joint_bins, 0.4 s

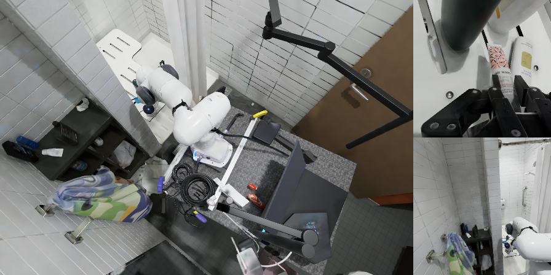R joints -17 95 -5 -67 -128 158 -47, 551 -247 -234, 37 -50 -78, -47 -83 30, 25. Camera -177 304 1267, 15 -29 -94, -89 -46 0

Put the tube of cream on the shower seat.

118 133 140 134 125 121 115 0
